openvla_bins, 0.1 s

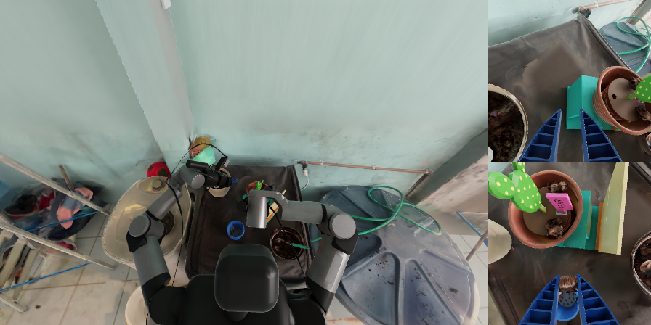R 54 220 926, 5 21 98, 80 58 -17, 20. L -53 95 1037, 65 13 75, 72 23 -66, 21. Camera 1063, 1 -66 -75

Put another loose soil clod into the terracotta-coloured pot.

124 119 132 134 133 125 34 128 128 128 128 128 128 54
